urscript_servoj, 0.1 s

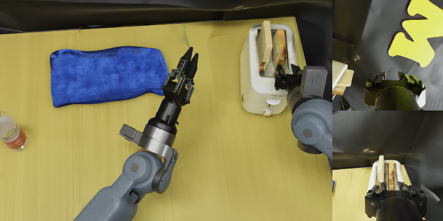R joints -1 23 -39 111 106 -22 54, 606 -317 206, 76 -9 -64, -11 -99 0, 31. L joints 41 -72 13 -104 -132 -17 6, 594 -68 322, 86 -45 24, -5 41 91, 35. Camera 116 29 1195, 37 -3 -93, -7 -100 0
servoj([-0.0162, 0.4000, -0.6723, 1.9345, 1.8563, -0.3817, 0.9396]) # right
rq_move(177) # right
servoj([0.7215, -1.2607, 0.2318, -1.8127, -2.3067, -0.3020, 0.1093]) # left
rq_move(167) # left

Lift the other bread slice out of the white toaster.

servoj([-0.0107, 0.4420, -0.6763, 1.8668, 1.8344, -0.3941, 0.9124]) # right
rq_move(190) # right
rq_move(165) # left
